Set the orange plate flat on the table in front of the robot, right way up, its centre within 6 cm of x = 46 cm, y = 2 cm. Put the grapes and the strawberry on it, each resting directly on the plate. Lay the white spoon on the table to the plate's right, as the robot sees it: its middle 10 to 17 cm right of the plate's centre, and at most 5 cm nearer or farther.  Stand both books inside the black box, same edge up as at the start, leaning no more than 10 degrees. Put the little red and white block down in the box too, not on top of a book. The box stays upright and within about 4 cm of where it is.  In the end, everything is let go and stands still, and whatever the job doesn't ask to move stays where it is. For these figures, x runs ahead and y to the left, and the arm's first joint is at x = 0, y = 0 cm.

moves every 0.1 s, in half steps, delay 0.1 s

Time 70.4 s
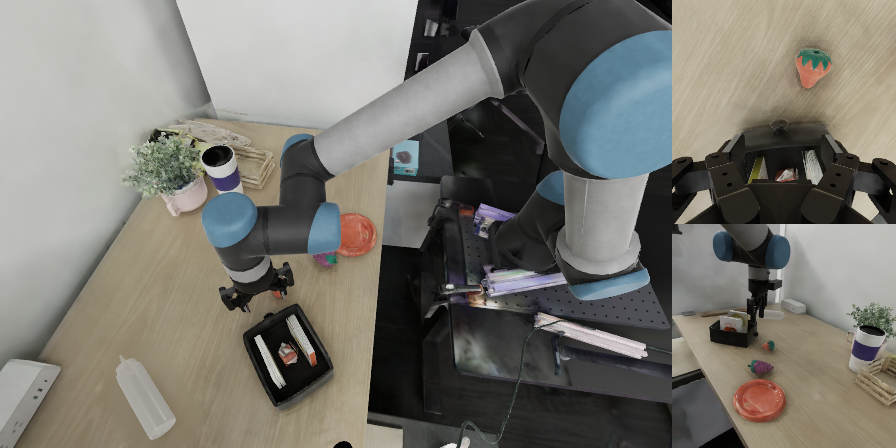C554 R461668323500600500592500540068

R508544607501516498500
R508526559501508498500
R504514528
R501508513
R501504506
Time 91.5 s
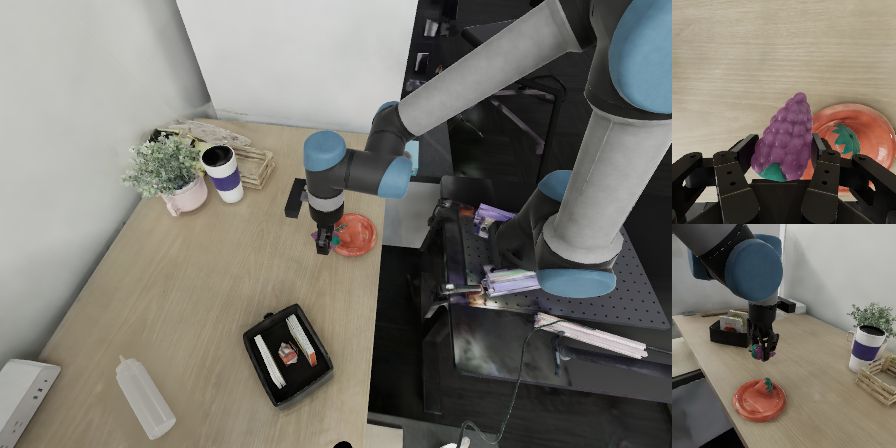C554 R496673364501600500517500598046

R651510640
R605508589
R568506554
R539504529
R519502514
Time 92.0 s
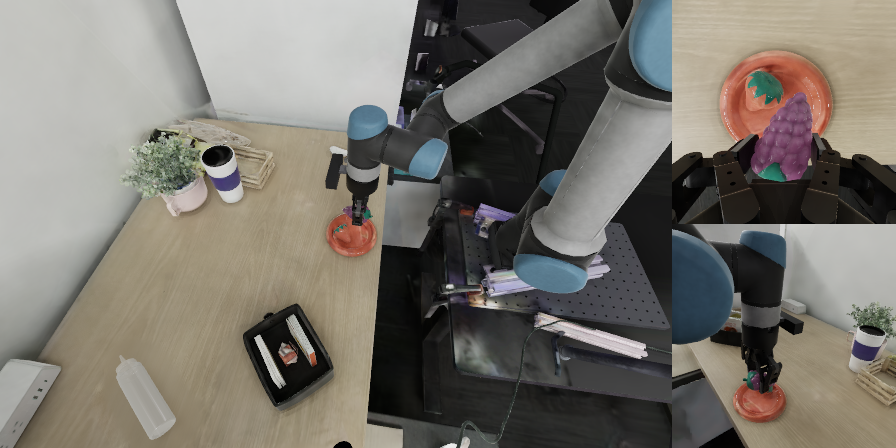C554 R515674383501600500518500598046

R510500506
R503500502
hold
hold
hold
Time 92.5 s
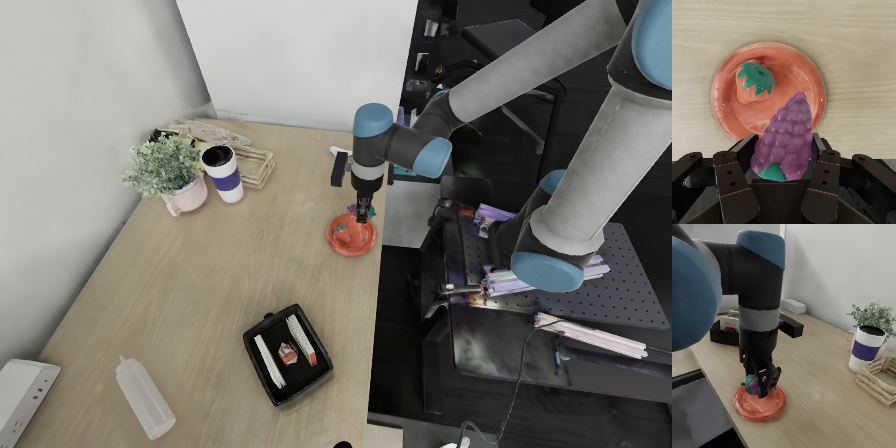C554 R517674384500600500517500598046

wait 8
R502512501
R503524499
R502532501
R503540499
R503544499
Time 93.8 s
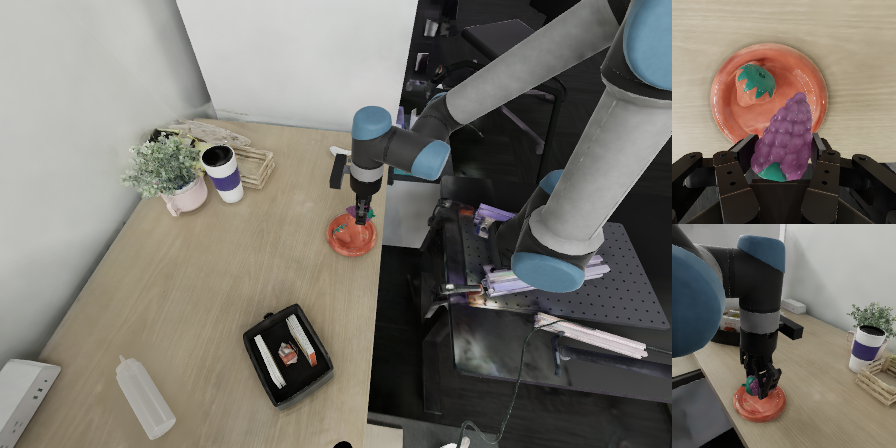C554 R517676384501600500517500598046

R503542499
R503544499
R503546499
R503544499
R503536499
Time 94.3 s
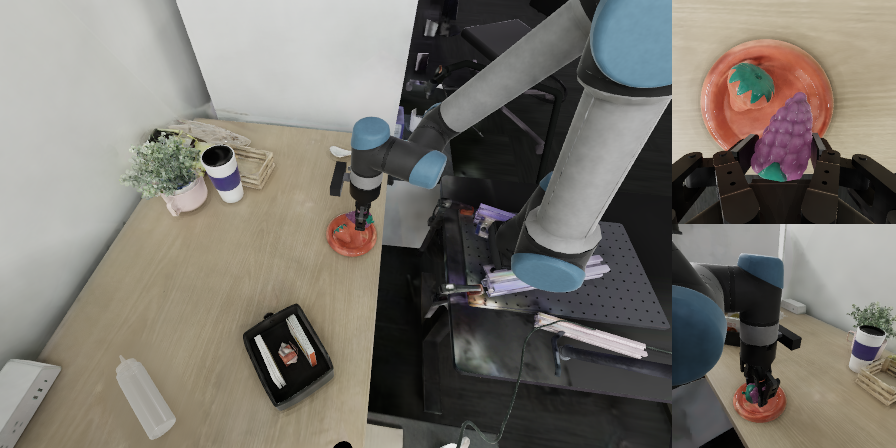C554 R517682384501600500517500598046

R503528499
R503522499
R503516499
R503512499500500500515
R503506499500500500515
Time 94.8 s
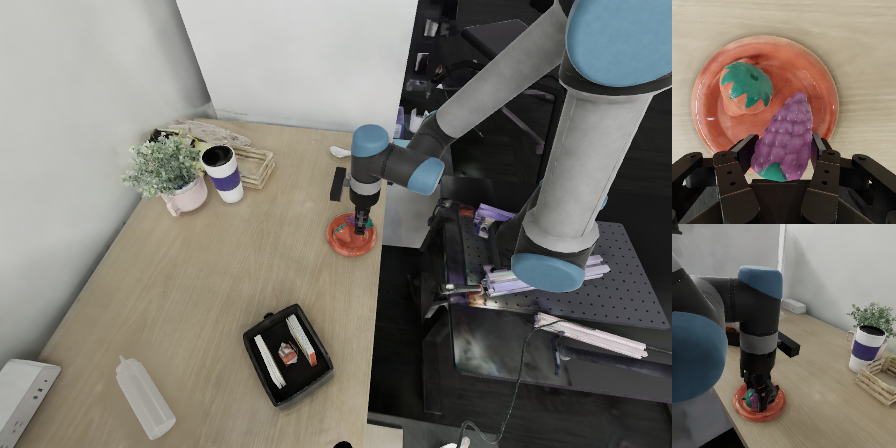C554 R517686384501600500517500598046

R502504501500500500515
R502502501500500500515
R502502501500500500513
hold
hold
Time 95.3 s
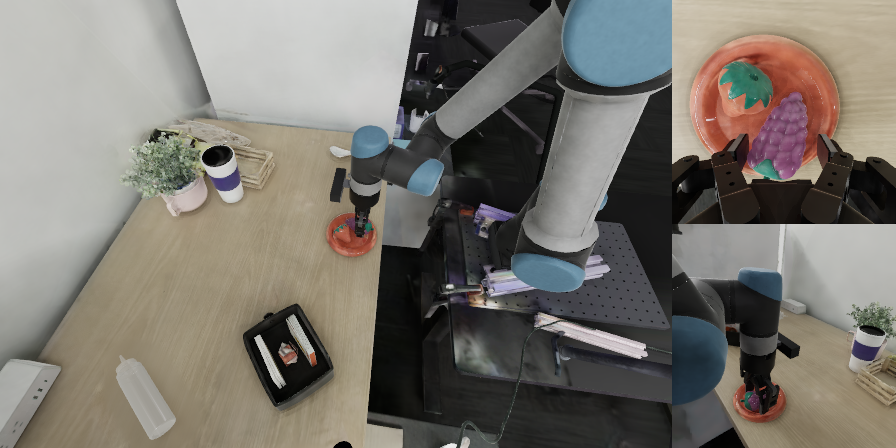C554 R517687384501600500517500598061

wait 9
R500488500
R498476499
R498472499
R498464499
R498458499
R497462501
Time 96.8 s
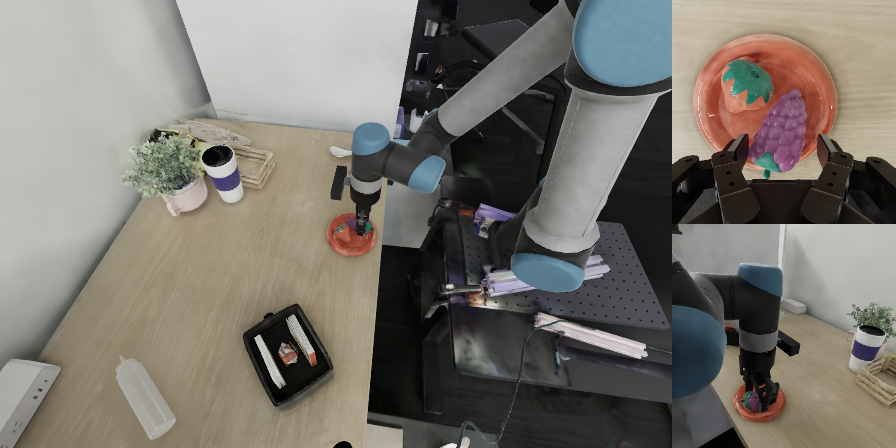C554 R517685384501600500517500598061

R497458501
R497456501
R497460501
R497468501
R497478501
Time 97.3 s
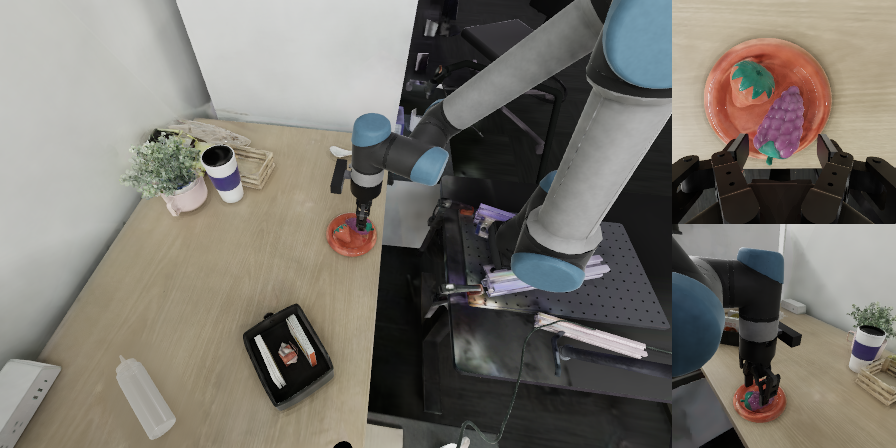C554 R517679384501600500517500598061

R497486501
R497492501
R497494501
R497496501
hold
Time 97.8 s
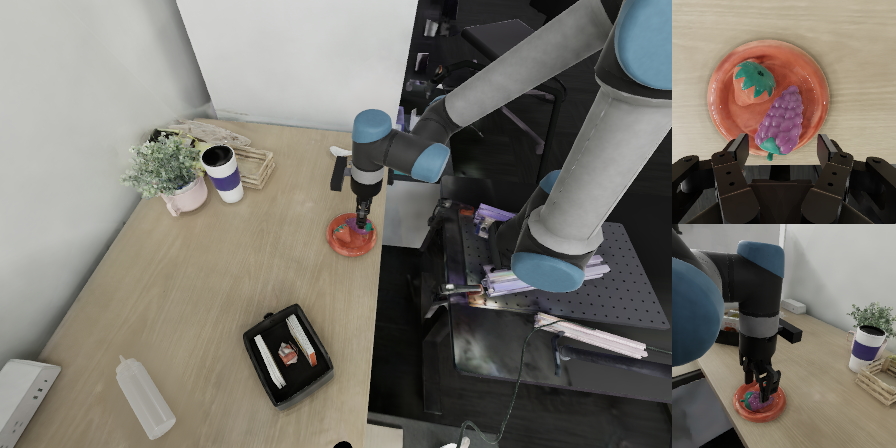C554 R517677384501600500517500598061

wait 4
R491500518
R468498570500496500500
R440496644500492500500
R418498732500488500500
R432500705500490500500
